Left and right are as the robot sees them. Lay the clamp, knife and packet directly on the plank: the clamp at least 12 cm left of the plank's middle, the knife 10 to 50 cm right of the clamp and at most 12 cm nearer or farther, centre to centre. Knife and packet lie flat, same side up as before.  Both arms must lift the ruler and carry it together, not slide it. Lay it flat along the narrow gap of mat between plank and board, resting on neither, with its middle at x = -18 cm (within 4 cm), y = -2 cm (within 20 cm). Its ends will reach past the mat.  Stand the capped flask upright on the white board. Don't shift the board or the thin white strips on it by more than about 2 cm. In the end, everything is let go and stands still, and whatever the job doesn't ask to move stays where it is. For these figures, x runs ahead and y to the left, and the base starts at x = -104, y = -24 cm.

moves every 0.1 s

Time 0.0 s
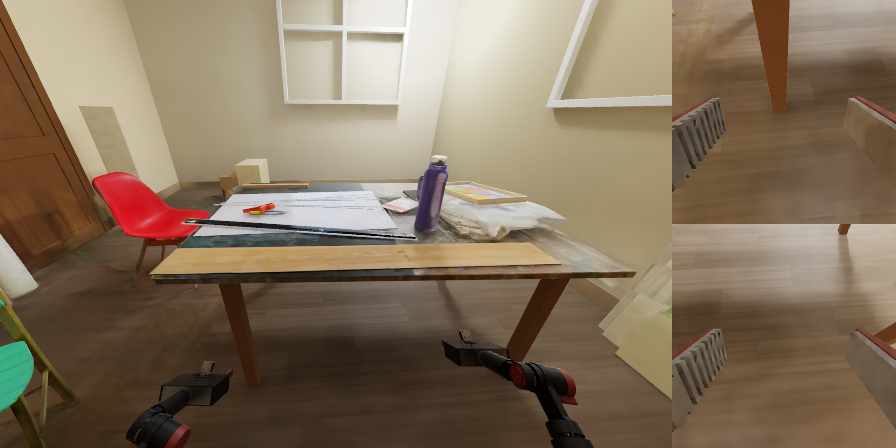C526 R604678384503566575600498497070e604639258 L408691368503567574600499497070e398642241 E500526

R501495497500498500500 L500495499 B500500503
R501492493498496499500 L501488501499500500500
R502490493498496499500 L501487501498501500500
R501490493499496499500 L501487500
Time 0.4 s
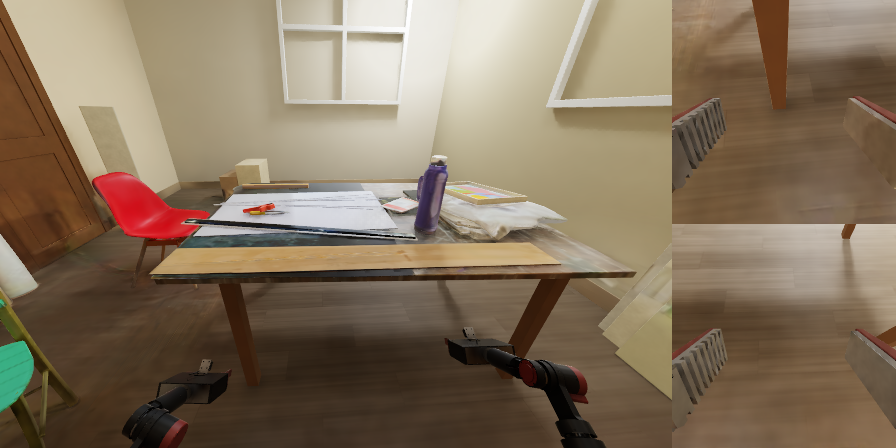C526 R605673382500566575600497502070e607639257 L408688366503569572600498497070e397642242 E500526

R501490493499496499500 L500486500499500501500
R501492493498496499500 L501487501
R502492492498496499500 L501487501499500500500
R502491492498495499500 L500487500498501500500
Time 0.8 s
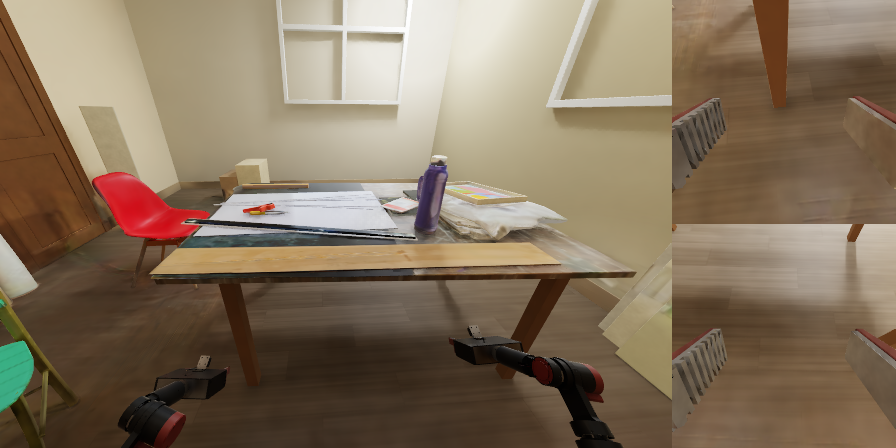C526 R606668380497567574600497507070e611638256 L408683365503571570600499497070e396642244 E500526

R501490493498495499500 L500486501
R501491493499496499500 L501487501499500500500
R502491492499496499500 L501487501498500500500
R502491492498496499500 L500486501
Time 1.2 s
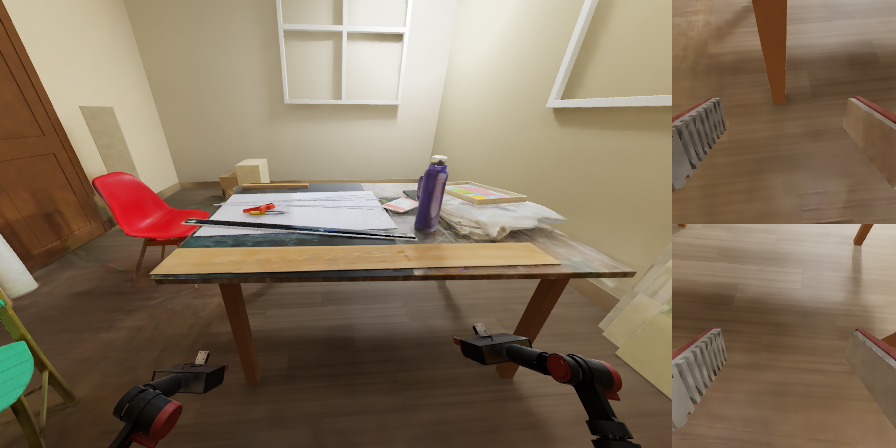C526 R607664377493568573599496513070e615637256 L408678365503574568600498497070e395642246 E500526

R502491493498496499500 L500486501499500501500
R501491493499496499500 L501487501
R501491493499496499500 L501487501499500500500
R501491493498496498500 L500487500
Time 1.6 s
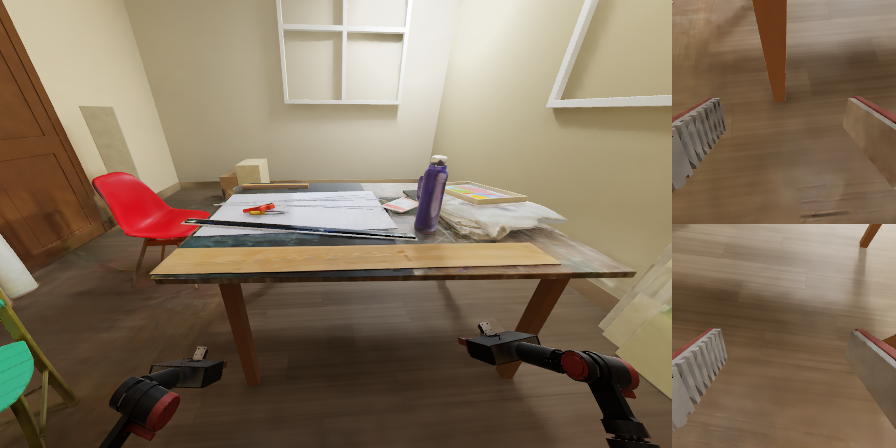C526 R608659374490569572598495518070e619636256 L408673364503575566600499497070e394641249 E500526

R502491493498496498500 L500486501499501500500
R502490493498495499500 L500487501498501501500
R502490493498495499500 L500486501
R502490494499496499500 L501486501499500500500
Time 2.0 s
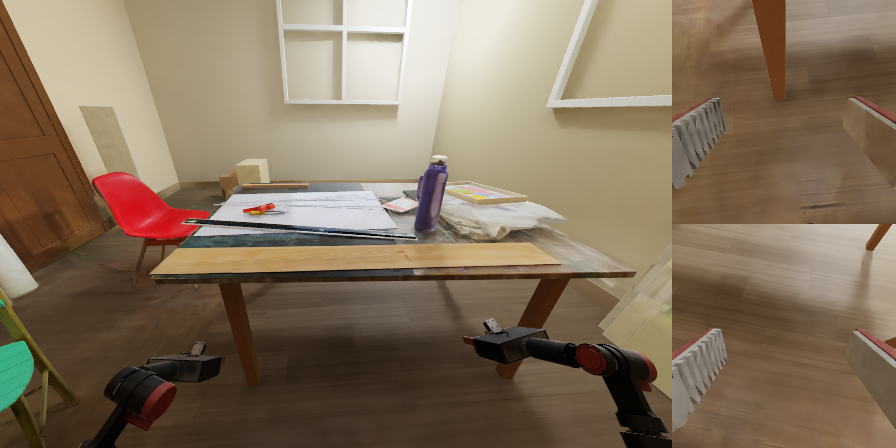C526 R609654372486570570597495524070e623634257 L408668363503577563600499496070e394641253 E500526

R502490495499496499500 L501487501
R502490495498496499500 L500487501499500500500
R502490495498496499500 L500487501
R502490495499496499500 L500486501499500501500
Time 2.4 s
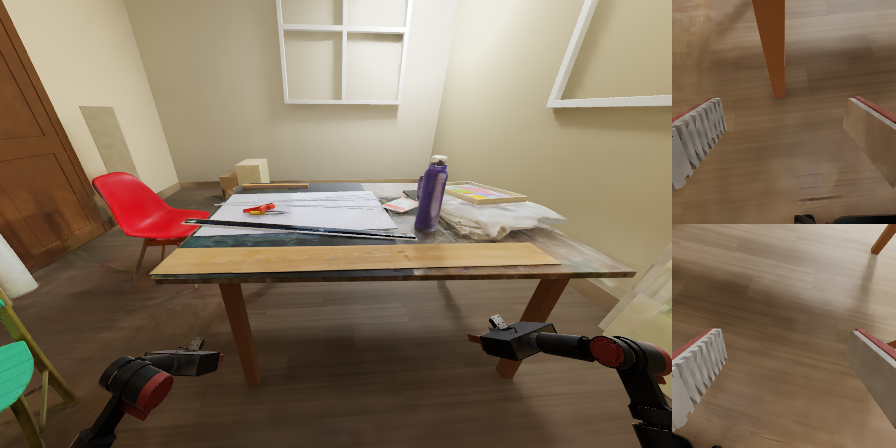C526 R610649370483571568595494529070e626632259 L408663362503579561600499496070e394640257 E500526

R502490495499495499500 L500486501498500501500
R502490495498495499500 L500486501
R502489496498495499500 L500486501499501500500
R502489496499495499500 L501487501
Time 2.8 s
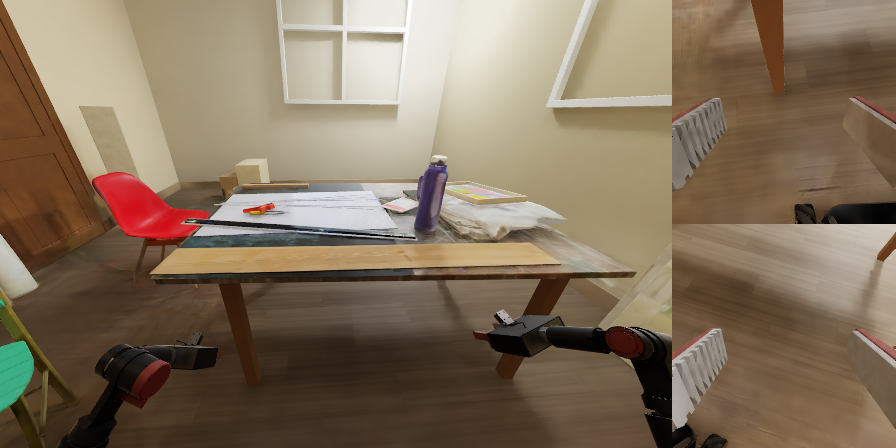C526 R611643369479572566593494536070e629629262 L408658361504581559600499495070e393639262 E500526

R502489496499496499500 L500486502499500500500
R502489497498495499500 L500487501
R502490497498495498500 L500486501499500500500
R502490497498496498500 L500486501
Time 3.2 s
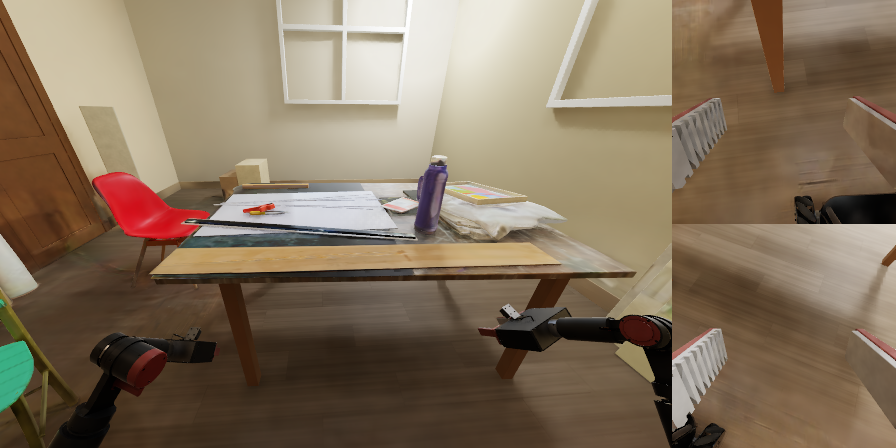C526 R612637368476573564591493541070e632626265 L408653361504583556600499494070e393638267 E500526

R502489498498495499500 L500486502499500500500
R502489498499495499500 L500486502498500501500
R503488498499495499500 L500486502
R503489498498495499500 L500486502499500500500
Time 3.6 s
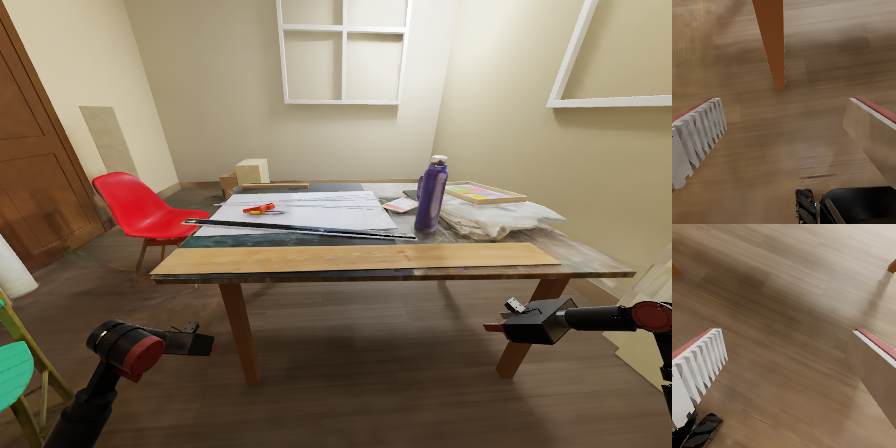C526 R613632368472574561588493548070e635623270 L408648360503584554600500494070e394635272 E500526

R502488499498496499500 L501486501
R502489499499496499500 L501486502499500500500
R502489498499495499500 L500486502
R502489498498495499500 L500486502499500500500
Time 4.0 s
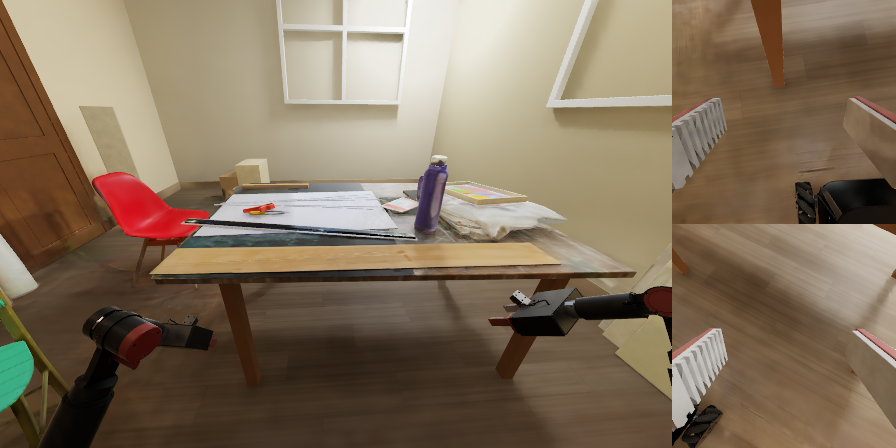C526 R614626368469575559585493553070e637619274 L409643360504586551600500493070e394633278 E500526

R502489498498495499500 L500486502498500500500
R502490498499495499500 L500486502
R502489498499496499500 L500486502499499500500
R502489498498496498500 L500487502
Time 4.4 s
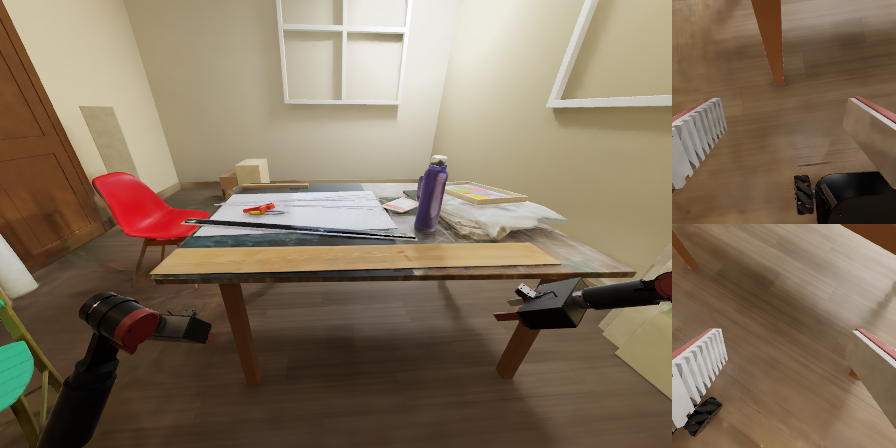C526 R616621367467576556581493558070e639615278 L409638360503587549600500493070e395630284 E500526

R503489498498495498500 L500486503499500500500
R502489498499495499500 L500486502
R502489497499495499500 L500486502499500501500
R502489497498495499500 L500487502
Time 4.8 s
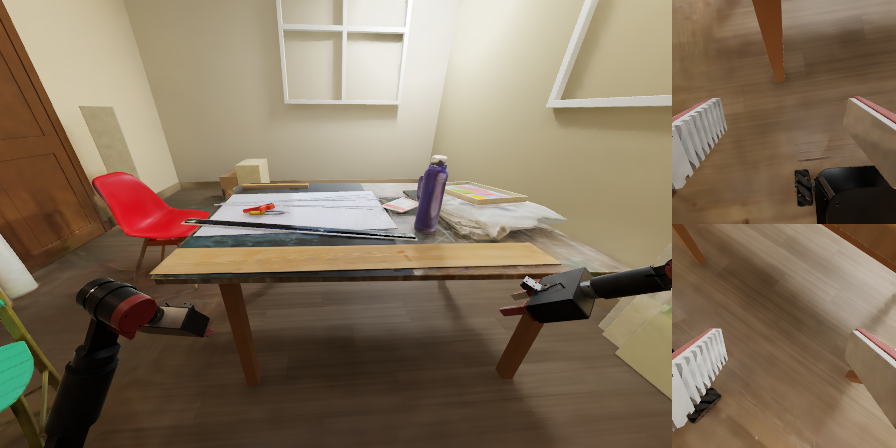C526 R617615367464577553577493563070e640610282 L408633360503589546600500493070e396626290 E500526

R502489498498495499500 L500486503499500500500
R502489497499495499500 L500486503
R502489497499496499500 L500486503499500500500
R503489497498496499500 L500486503498500500500
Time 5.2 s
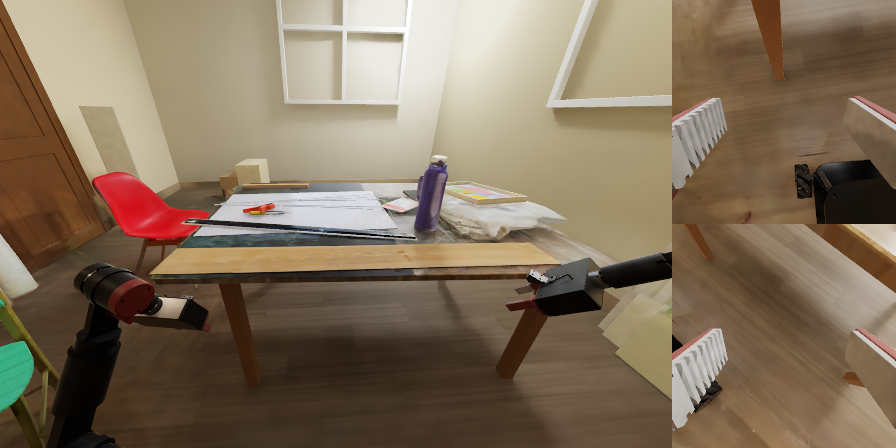C526 R618610366461578549573493568070e641605286 L409628360503590544600500492070e396622295 E500526

R503488497498495499500 L501486504
R502488497499495499500 L501486504499500500500
R502489496499495499500 L500486504498500500500
R503489496498495499500 L500486504
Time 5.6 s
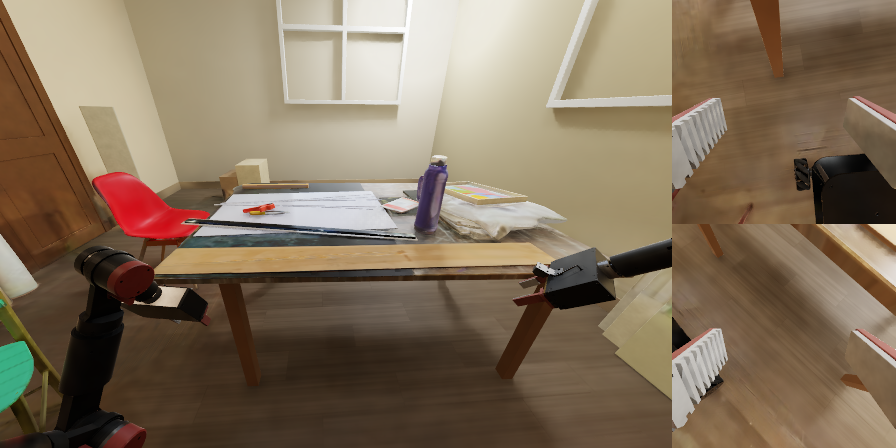C526 R619604365459579546568493573070e642600290 L409623361504591541600500491070e398617300 E500526

R502489497498496499500 L500486504499499500500
R502489496499496498500 L500487505498499500500
R502489496499495498500 L500486506
R503489496498495499500e495488511 L500486505499500501500
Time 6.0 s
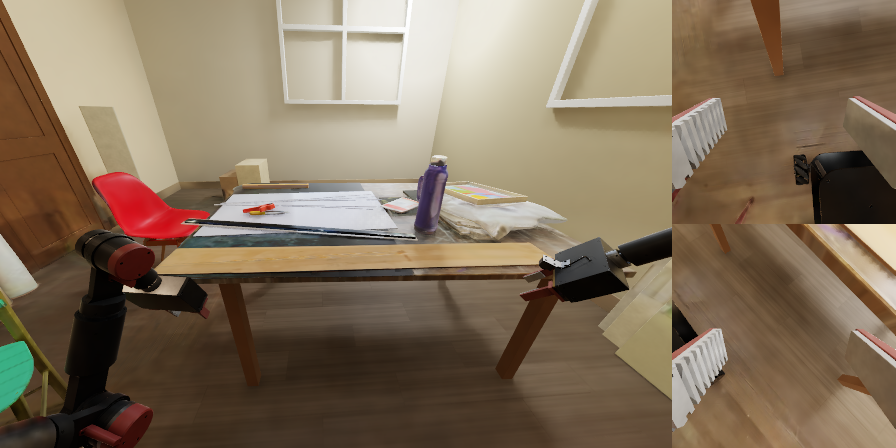C526 R620599364458580542564493577070e642595293 L409618362503592538600500491070e399612305 E500526

R503488496498495499500e494489511 L500487505
R502488496499495499500 L500487506499500500500
R502489496499496499500 L500487506
R502489496498496499500 L500487507499500500500
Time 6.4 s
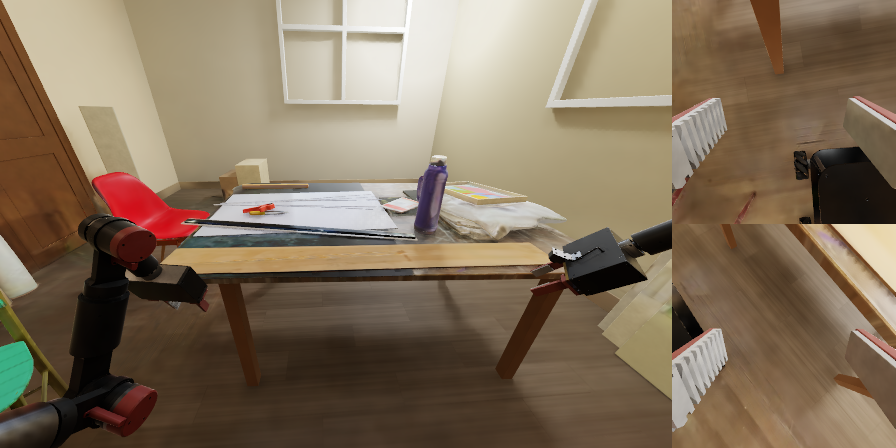C526 R622594363456581539559493581070e638590299 L409613363503594535600500491070e399606308 E500526

R501489495497496500500 L500487507499500500495
R501486495498495499500 L500485507499500500495
R502487496499495499500 L500486507
R502487496499495499500 L499486507499499500500e493480499
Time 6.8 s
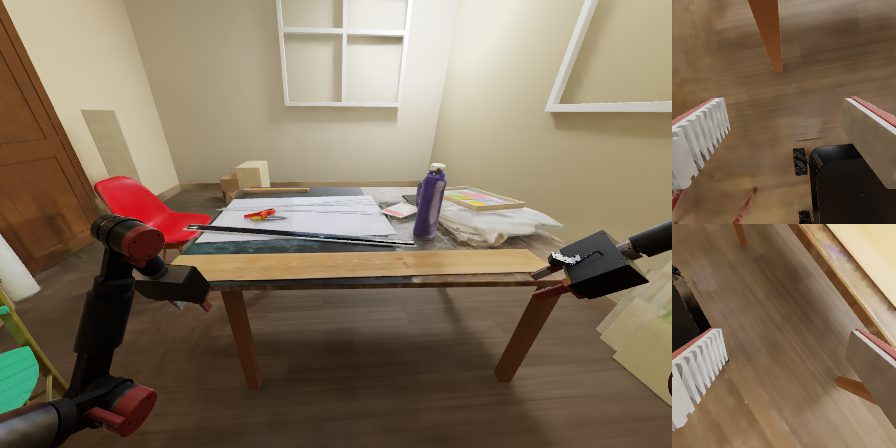C526 R624596359454582535553494584070e639590297 L411616362503594533600500491066e400607305 E500526

R502487495498495499500 L499487508e492479500
R502486495498495499500 L500486508499500501500
R502487496498495499500 L500487508499500501495
R502487496498495499500 L499486508499500500495
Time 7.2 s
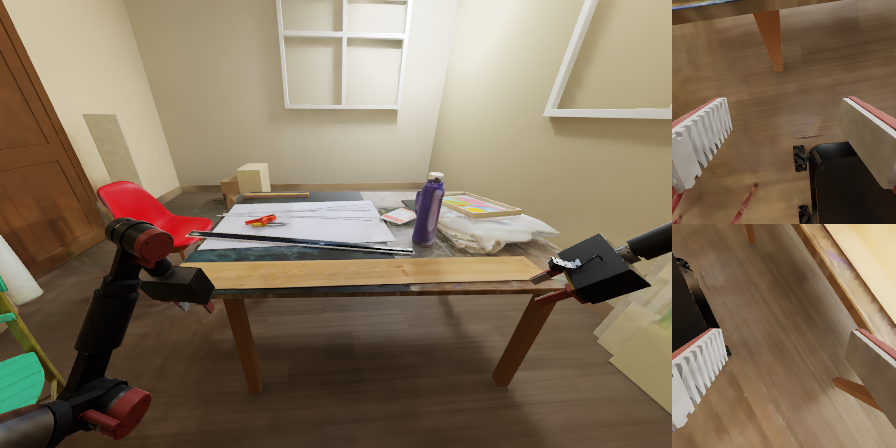C526 R625599359453583530548495588070e640590297 L411620366503595531600500491063e398607305 E500526

R502486495499496499500 L499486508
R502486495499496499500 L500487509
R502487496498495499500 L500488509499500500500
R502487496498495499500 L499487509
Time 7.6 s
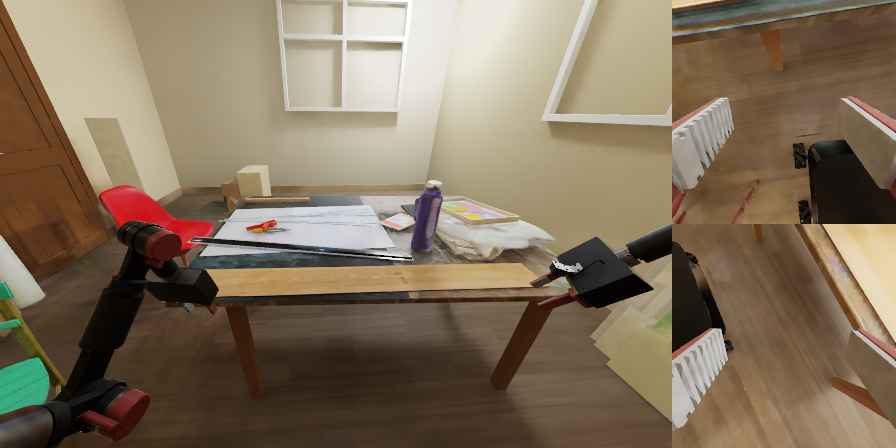C526 R625600357452584527542495591070e639589295 L409623367503596529600500491062e396606303 E500526

R502486495498495499500 L499486509499500501500
R502486495498495499500 L500487509
R503486495499495499500 L500486509499499500494
R503487495499495500500 L499487509499499500494
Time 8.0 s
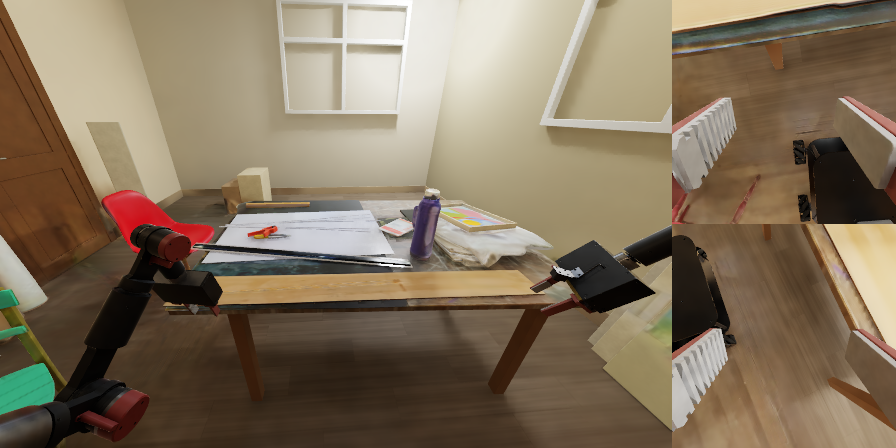C526 R631608360451584523536496593070e645593299 L414632374503597526600500491058e401611307 E500526

R502487495498495500500 L499487509499500500500
R502486496498495499500 L500487509
R502486496498496499500 L500486509499500501500
R502486495498496499500 L499486509
